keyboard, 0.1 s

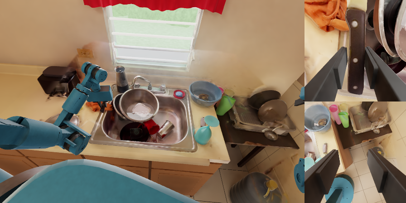R 586 374 377, 14 86 49, 93 6 -37, 40. L -284 658 620, -1 99 17, 100 0 9, 23. Base. Head 22 45. Camera 765, 2 70 71, 100 -3 0

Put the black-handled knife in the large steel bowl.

R> x1 L> d28 f2 s1 e5 x23
